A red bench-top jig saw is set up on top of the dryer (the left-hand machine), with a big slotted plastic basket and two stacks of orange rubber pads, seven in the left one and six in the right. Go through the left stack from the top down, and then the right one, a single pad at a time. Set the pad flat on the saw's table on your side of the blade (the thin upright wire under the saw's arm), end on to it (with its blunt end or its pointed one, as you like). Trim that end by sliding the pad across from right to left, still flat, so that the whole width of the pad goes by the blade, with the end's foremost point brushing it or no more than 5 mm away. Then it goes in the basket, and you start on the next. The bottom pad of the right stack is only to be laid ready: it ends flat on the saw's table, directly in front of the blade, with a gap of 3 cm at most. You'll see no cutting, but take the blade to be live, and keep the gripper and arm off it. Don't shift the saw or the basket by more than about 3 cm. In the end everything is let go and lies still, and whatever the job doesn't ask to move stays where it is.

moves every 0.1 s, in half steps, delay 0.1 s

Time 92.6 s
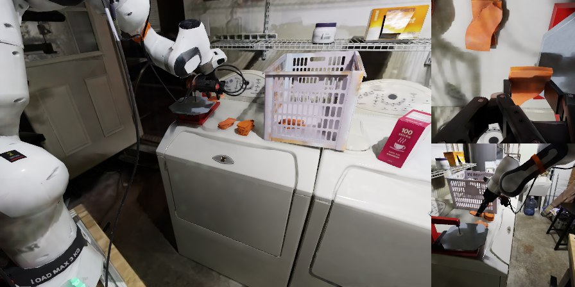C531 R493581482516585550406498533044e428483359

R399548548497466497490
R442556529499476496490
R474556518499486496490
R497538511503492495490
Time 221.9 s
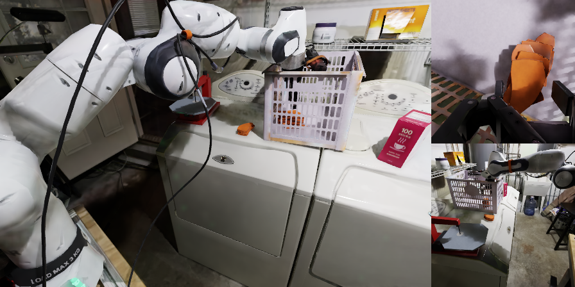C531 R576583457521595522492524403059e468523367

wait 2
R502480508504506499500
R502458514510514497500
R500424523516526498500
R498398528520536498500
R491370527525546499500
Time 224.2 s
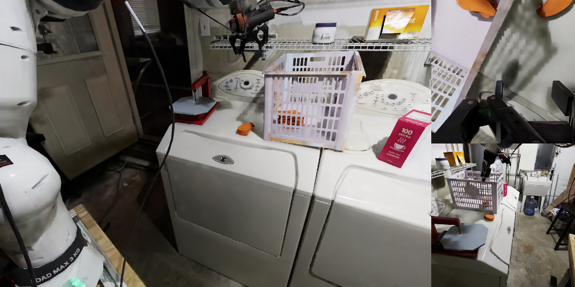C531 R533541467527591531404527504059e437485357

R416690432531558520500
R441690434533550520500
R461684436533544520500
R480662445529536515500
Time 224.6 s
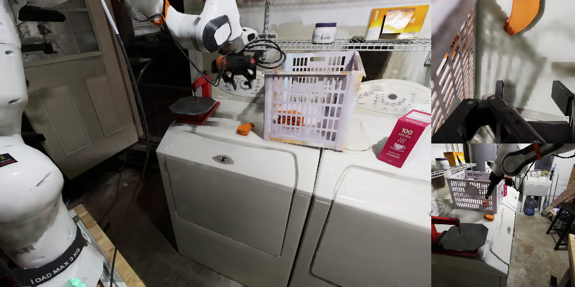C531 R525569462526589537407514533059e433482353

R496644457524530512500
R505620474517518508500e547524512
R509600487512510505500e551528512
R507570494507504502500
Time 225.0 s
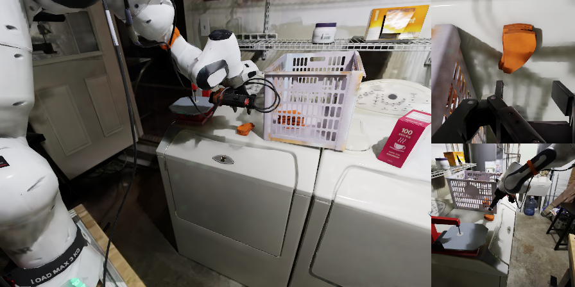C531 R526591456525587543412501548059e437484356

R503548497
R497522503
R491506507503496495500
R490498507503496495500
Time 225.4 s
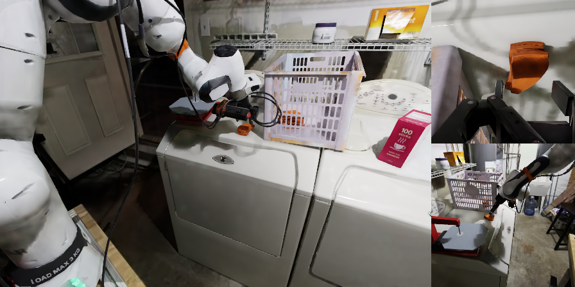C531 R528599455524586544414499550059e442488357

R489496505503496495500
R490498503
R492498500
R491500498
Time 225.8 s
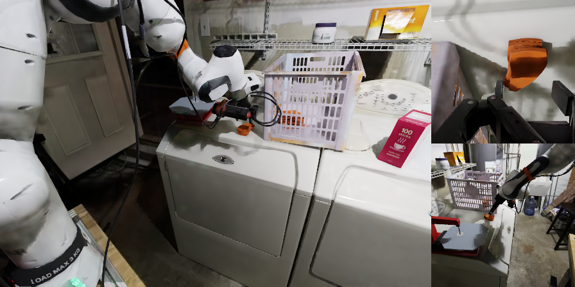C531 R528599456525586545413499549059e443488357

R490504495
R491504492
R494502493
R496498495
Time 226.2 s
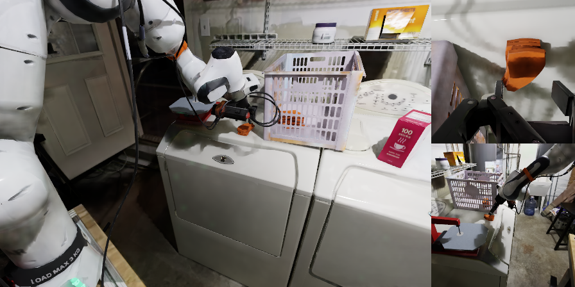C531 R527599456526585546413500549059e443488357

R497496497
R497494497
R497494497
R497494497
R497496497
R497496497
hold
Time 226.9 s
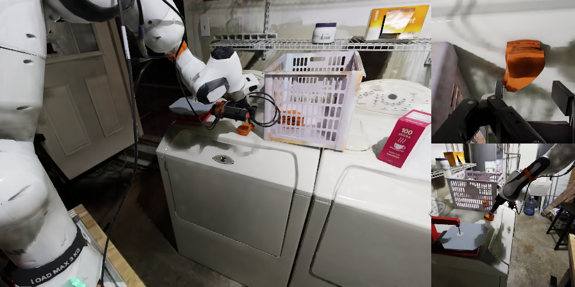C531 R527599456526585546413500549059e443488357

hold
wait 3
R501516502
R501532502
R502546501
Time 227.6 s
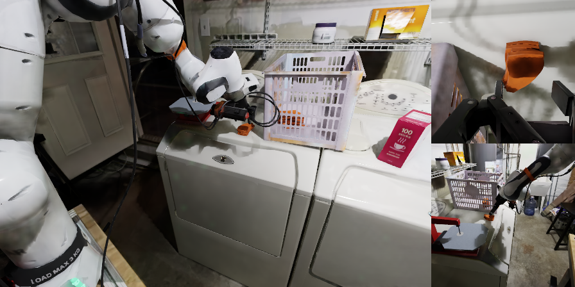C531 R526599455525585545413500549059e443487357

R505556505
R509546508
R511534509
R512520511
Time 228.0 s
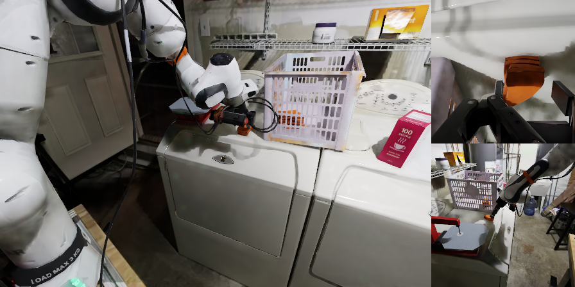C531 R525605454525586545412500548059e444489357

R510510512
R510508514
R510508514
R510508512
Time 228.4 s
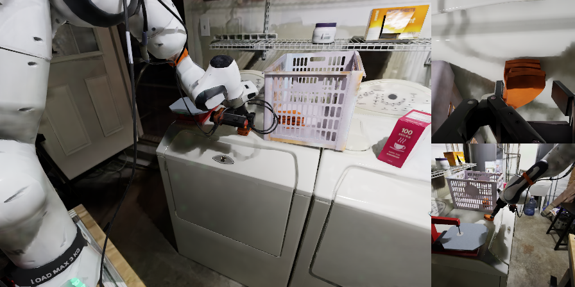C531 R525605454525586545412500548059e445489358

R511508509
R509504508
R506502507
R503500503
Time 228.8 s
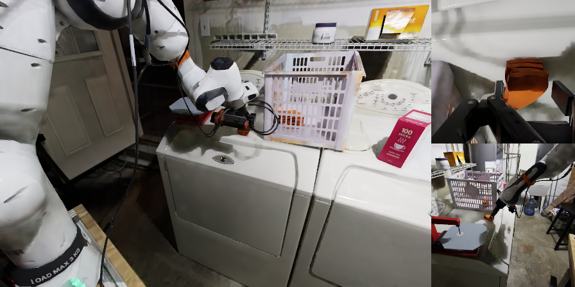C531 R527607455526585545413500549059e446490359

hold
hold
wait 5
R498498499500500500495
R498498499500500500495
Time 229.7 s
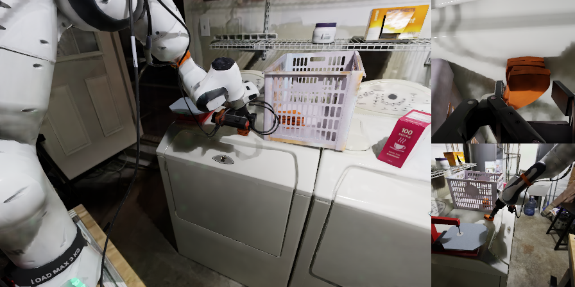C531 R527607456526585546413500549059e446491359

hold
hold
hold
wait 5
R499498498500500500460
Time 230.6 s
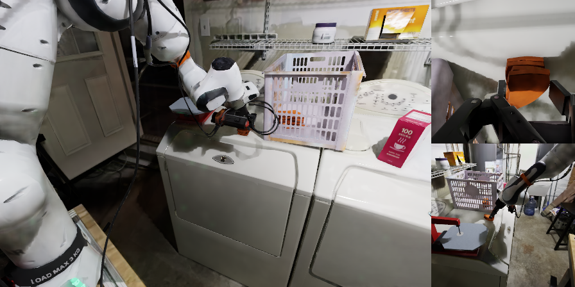C531 R527607456526585546413500549054e446491359

R499498498500500500460
R499498498500500500460
R499500498500500500460
R499500498500500500460
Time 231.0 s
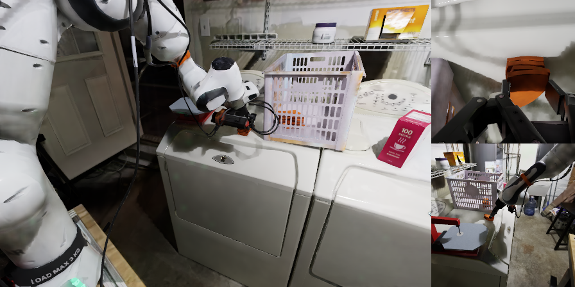C531 R527606456526585546413500549046e446491359

R498500499500500500460
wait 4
R499486498
R499470498
R499428498
R499394498
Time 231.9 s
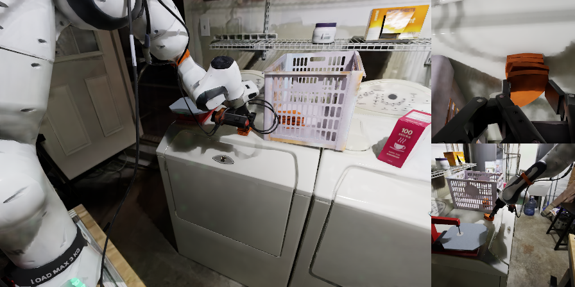C531 R527604456526585546413500549045e445490358

R472370512
R445358526495498505490
R398400556495494505490
R366446578495492505490
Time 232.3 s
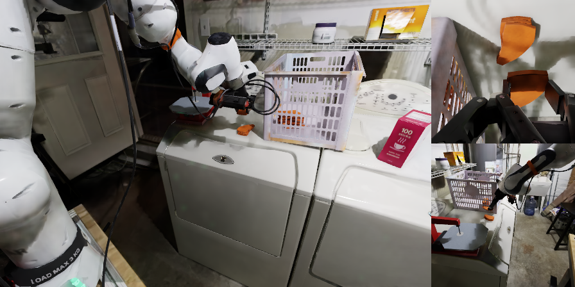C531 R524586459526584548412501547045e438484354

R347490592495490504490
R344516595493490504490
R351522597494492502490
R360516598496492499490
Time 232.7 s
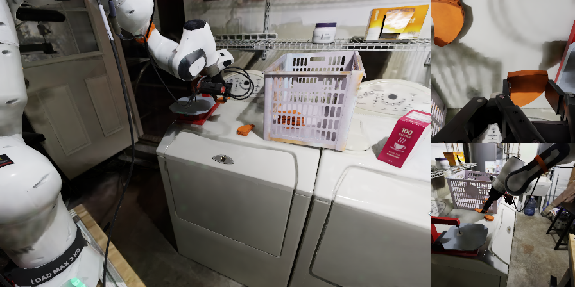C531 R500581474520584549408499540045e430481354

R380528590496494499490
R398542585498496499490
R442554565
R479560550
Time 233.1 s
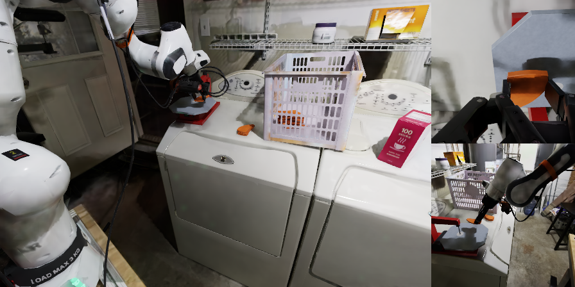C531 R478583485516585550406498534045e425482358

R507546533499504496490
R522530527498504494490
R521514523499504496490
R517506524499504496490
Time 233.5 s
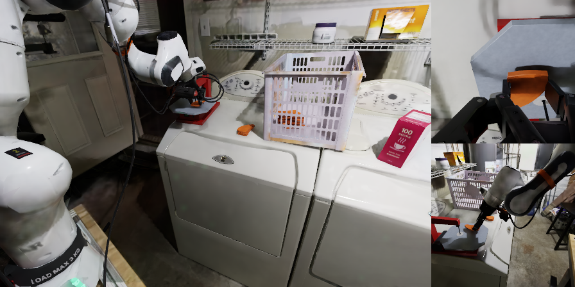C531 R475589487516586549406498534045e425484362

R513506523
R512508521
R509510518
R508510514
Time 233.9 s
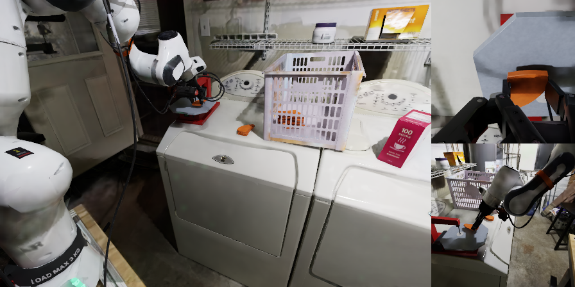C531 R476589489518585549406500534045e425485363

R504506507
hold
hold
R499496496
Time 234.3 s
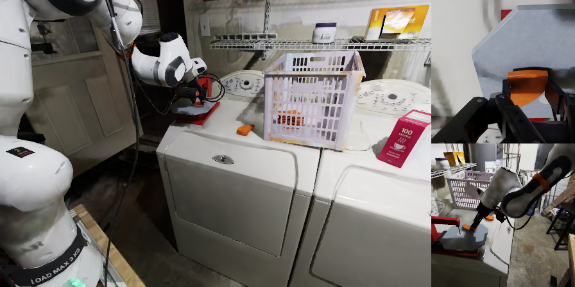C531 R477590491519585549406500535045e425486365

R498496494
R496498495
R496498495
R496498495
R496498495
R498496494
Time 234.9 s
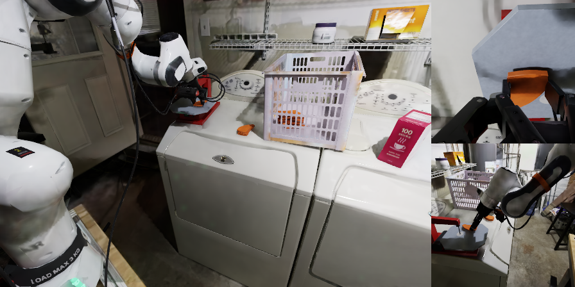C531 R477590491518585549406500535045e425486365

R499496496
R495500489
R491504484
R491508484
R492508486
R492506488
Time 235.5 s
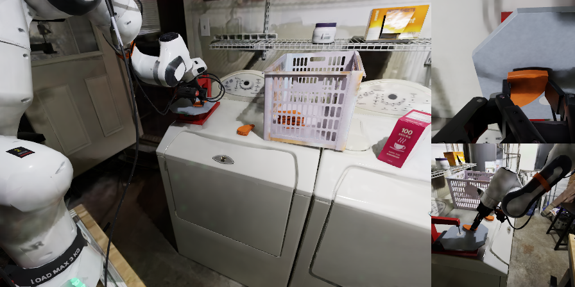C531 R477590490518586548406500535045e425486365

R491504492
R491502492
R491502492
R491502492
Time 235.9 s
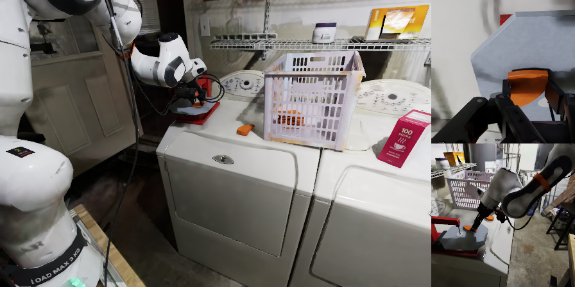C531 R476591490518586548406500535045e425486365

R493504491
R493504491
R493504491
R494502493
R494502493
R494502493
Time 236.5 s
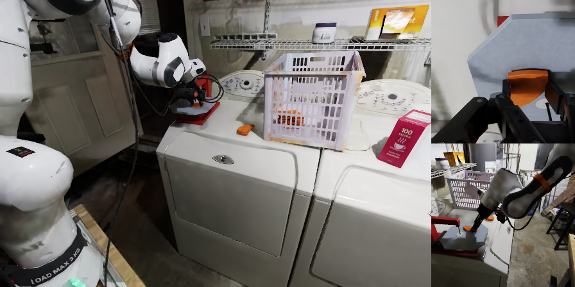C531 R475591490518586548406500535045e425486365

R494504493
R496504493
R496502495
R497502497
